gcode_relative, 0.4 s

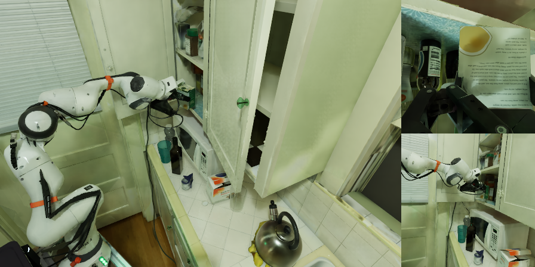R 727 79 458, 85 1 -52, 0 100 1, 73. Camera -77 -654 1006, 64 49 -59, 61 -79 1

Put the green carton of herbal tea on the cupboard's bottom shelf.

G91 G1 X43.9 Y15.6 Z-1.5 A-0.3 B-0.6 C1.8 S33.5
